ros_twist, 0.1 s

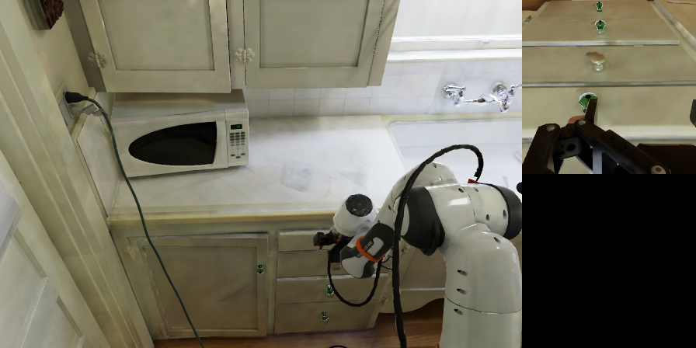R 563 -259 -54, 28 -16 -95, 54 84 2, 88. Camera 25 421 1064, 59 -42 -69, -58 -81 0

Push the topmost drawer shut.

twist: {linear: {x: 0.000, y: 0.000, z: 0.000}, angular: {x: 0.00, y: -0.03, z: 0.01}}
gripper: {position: 0.088}
